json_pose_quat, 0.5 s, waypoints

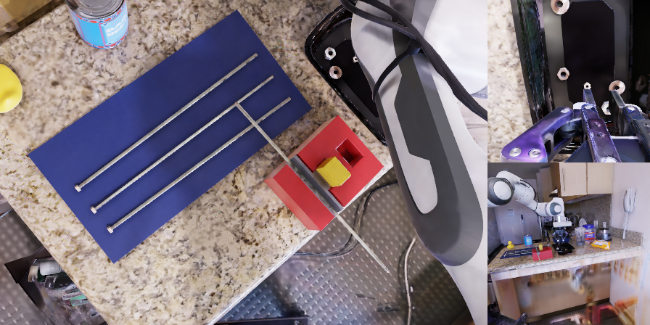R 685 -117 66, -1 0 -100, -59 80 0, 22. Camera 455 200 708, 10 -19 -98, -2 -98 19
{"arm": {"position": [0.685, -0.117, 0.066], "rotation": [0.007, 0.312, -0.950, 0.000], "gripper": 0.022}}

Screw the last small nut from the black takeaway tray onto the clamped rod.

{"arm": {"position": [0.691, -0.119, 0.059], "rotation": [0.003, 0.310, -0.951, -0.004]}}
